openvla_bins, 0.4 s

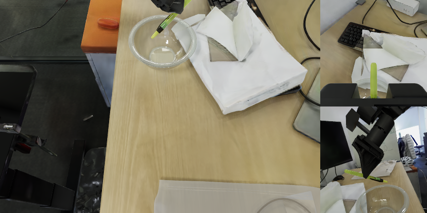R 38 -222 532, 63 -7 78, 54 75 -37, 9. Camera 542, 0 -45 -89

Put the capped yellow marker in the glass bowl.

128 123 134 128 129 128 0
